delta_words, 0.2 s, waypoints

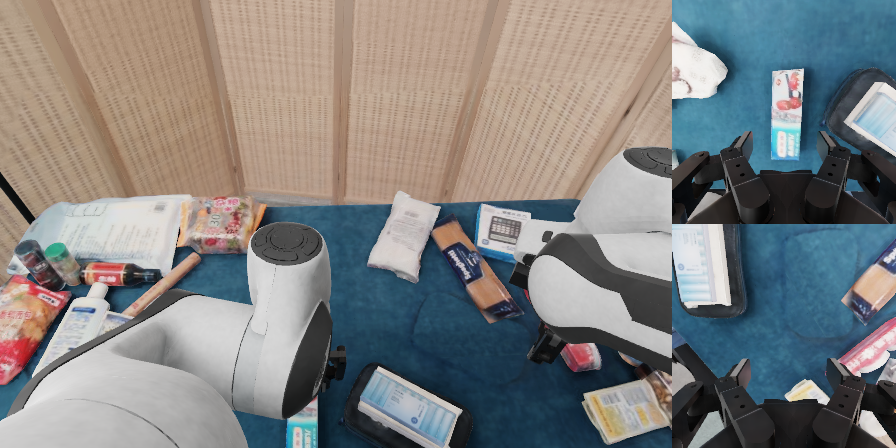R 316 582 324, 1 100 0, 51 0 86, 76. L -49 645 273, -2 100 -1, 100 2 6, 66. Camera 784, 1 73 68, 100 -1 0

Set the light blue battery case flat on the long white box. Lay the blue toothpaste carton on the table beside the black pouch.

R left 1 tipaway 0 open 1 L left 1 up 12 near 7 cw 1 tipright 1 open 1
